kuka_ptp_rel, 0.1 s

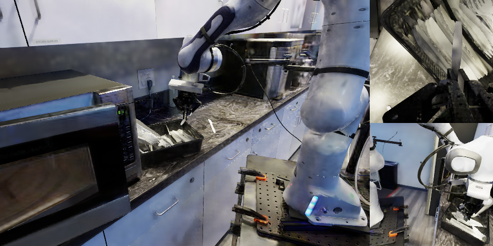R joints -33 6 5 -132 6 141 55, 483 -237 127, 9 6 -99, 100 2 9, 9. Camera 232 618 497, 26 -87 -41, -96 -28 -1

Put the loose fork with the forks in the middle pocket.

PTP_REL {A1 0.26, A2 0.29, A3 0.67, A4 0.30, A5 0.59, A6 0.02, A7 -3.46}
GRIP(0.0)
